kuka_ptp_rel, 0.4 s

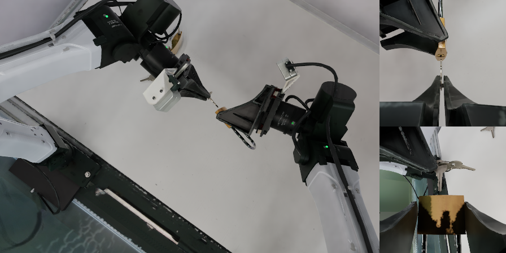R joints 24 107 69 0 -69 28, 303 5 183, -12 97 -22, 46 -14 -88, 56. L joints -17 89 65 -36 65 88, 299 72 199, -6 -93 -35, -84 24 -49, 1. Camera 142 3 749, 15 10 -98, 57 -82 1

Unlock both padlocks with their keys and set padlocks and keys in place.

R: PTP_REL {A1 -0.01, A2 0.00, A3 0.00, A4 -0.06, A5 -0.03, A6 -0.01}
R: GRIP(15.1)
L: PTP_REL {A1 -0.74, A2 -0.26, A3 -0.41, A4 1.18, A5 -0.47, A6 -1.04}
L: GRIP(0.0)
